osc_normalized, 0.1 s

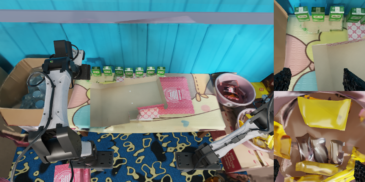R 186 -621 76, -2 4 -100, 1 -100 -4, 90. L 338 306 264, 57 0 -82, 0 -100 0, 64. Camera -147 49 854, 55 -1 -83, 1 -100 1

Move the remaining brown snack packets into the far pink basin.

[-0.016, -0.003, -0.022, -0.005, -0.002, 0.014, -0.95, 0.000, 0.000, 0.000, 0.000, 0.000, 0.000, -0.36]
